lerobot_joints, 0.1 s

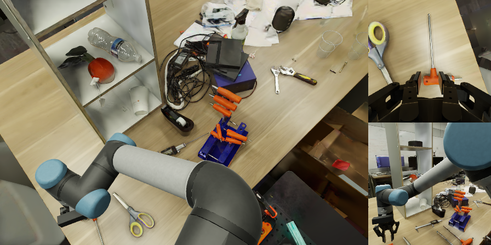R joints -159 -52 87 -115 -82 -141, 546 383 90, -19 7 -98, 33 94 1, 30. Camera 214 228 1048, 36 -28 -89, -64 -76 -2
{"j1.pos": -159.4, "j2.pos": -52.5, "j3.pos": 86.7, "j4.pos": -115.4, "j5.pos": -82.4, "j6.pos": -140.8, "grip.pos": 35}

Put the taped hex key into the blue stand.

{"j1.pos": -157.9, "j2.pos": -51.3, "j3.pos": 86.0, "j4.pos": -113.9, "j5.pos": -82.1, "j6.pos": -143.9, "grip.pos": 35}
